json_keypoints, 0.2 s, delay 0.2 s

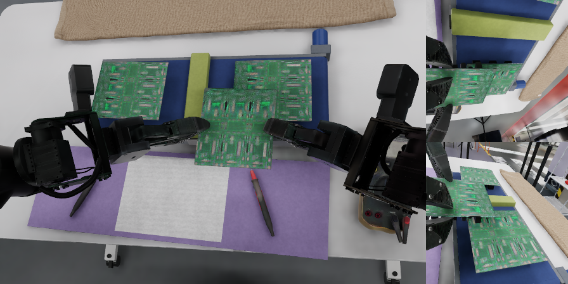R 413 -177 126, 44 70 -56, -2 -62 -79, 13. L 416 -56 124, 39 -73 -56, -2 -62 79, 15. Camera 156 -200 752, 34 18 -92, 7 -98 -17
{"right": {"points": [359.6, -260.8, 193.3, 413.3, -166.7, 139.2, 412.5, -187.1, 113.0]}, "left": {"points": [368.8, 31.6, 192.0, 415.4, -66.6, 138.3, 416.1, -44.8, 110.6]}}

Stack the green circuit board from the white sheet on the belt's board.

{"right": {"points": [417.9, -296.0, 195.3, 471.1, -205.6, 136.2, 470.9, -218.0, 120.5]}, "left": {"points": [421.2, -4.0, 192.7, 470.2, -96.7, 133.4, 470.4, -84.3, 117.7]}}
